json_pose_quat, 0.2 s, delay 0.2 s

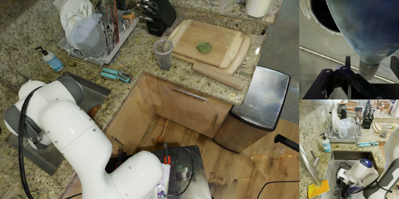R 433 565 46, 16 48 -86, -99 13 -11, 68. Camera -30 -154 983, 49 7 -87, -12 -98 -15
{"arm": {"position": [0.433, 0.565, 0.046], "rotation": [0.229, -0.648, 0.715, 0.129], "gripper": 0.068}}

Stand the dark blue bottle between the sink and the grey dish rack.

{"arm": {"position": [0.436, 0.569, 0.036], "rotation": [0.222, -0.638, 0.725, 0.132], "gripper": 0.013}}
